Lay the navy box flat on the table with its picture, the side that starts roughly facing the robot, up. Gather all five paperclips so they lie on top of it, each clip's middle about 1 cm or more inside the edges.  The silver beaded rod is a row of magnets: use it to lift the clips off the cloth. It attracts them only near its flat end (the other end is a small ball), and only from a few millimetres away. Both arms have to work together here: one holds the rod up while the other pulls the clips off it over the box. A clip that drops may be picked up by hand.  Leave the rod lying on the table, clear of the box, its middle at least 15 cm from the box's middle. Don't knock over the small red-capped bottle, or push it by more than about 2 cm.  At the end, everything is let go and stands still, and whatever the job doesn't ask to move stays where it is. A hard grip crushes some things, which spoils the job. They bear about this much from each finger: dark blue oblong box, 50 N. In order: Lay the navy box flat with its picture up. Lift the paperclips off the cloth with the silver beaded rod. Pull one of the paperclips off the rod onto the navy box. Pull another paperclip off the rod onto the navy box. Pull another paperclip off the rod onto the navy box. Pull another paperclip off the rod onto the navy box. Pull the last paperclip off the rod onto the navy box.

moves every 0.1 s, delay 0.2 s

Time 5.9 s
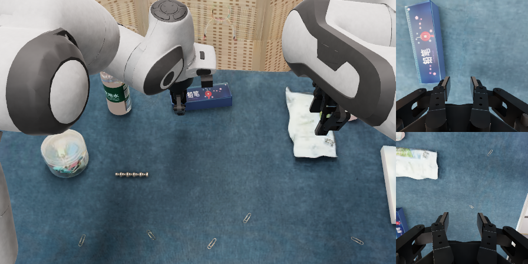C554 R551664383489599499506499400045e555572267 L481719425504599513506513401032e438589332

R478497560499494508500 L461507453495503496500
R482497552499495507500 L461507453496502496500
R484497544498495506500 L462507453496502496500
R489497529499497504500 L467506460497502496500
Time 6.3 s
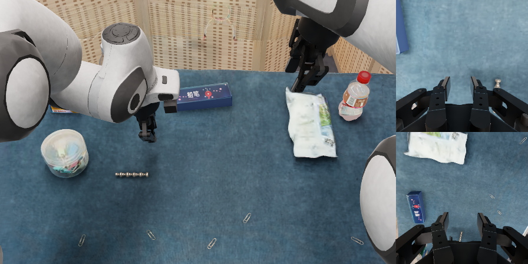C554 R543664404480598497513500401045e555572288 L467722409509599506503506400032e431583324

R493498519499498503500 L473505467497502497500
R498499506 L484503479498502498500
L490501485
L497499494
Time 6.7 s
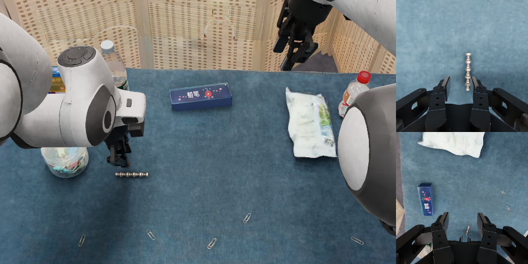C554 R540663415475597495517500402045e554575301 L453725394513599501500501400032e427579317

L498499497
hold
hold
hold
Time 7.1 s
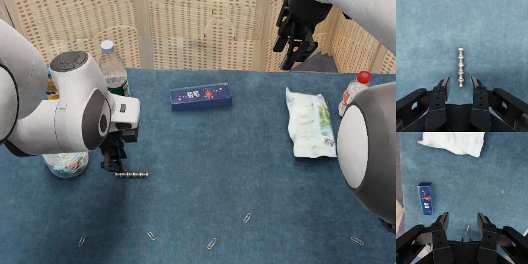C554 R540663415475597495517500402045e554575301 L452725392514599500500500400032e427578316

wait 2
L500505500
L500509500
L500520500
L501526500
L501523501
L500516502
L499509502
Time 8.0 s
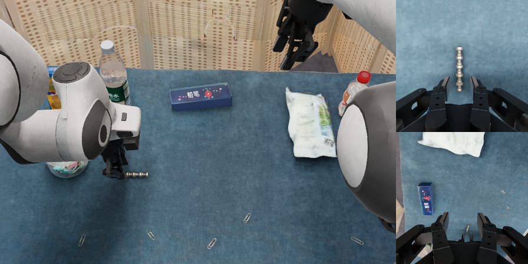C554 R540663415475597495517499402045e554575301 L452734391514599500500500400032e425582322

L500510501
L501508500
L500504501
L499501501499500500468
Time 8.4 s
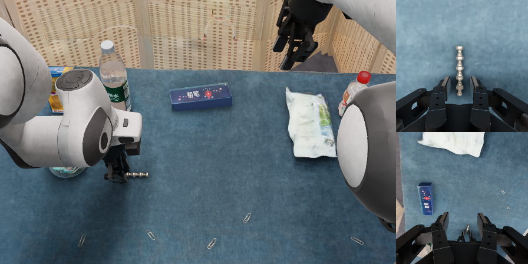C554 R540663415475597495517499402045e554575301 L452737391514599500500500400032e425584326

L500501501499500500468
L500502500499500500472
L500502498500500500482
L500502498500500500489
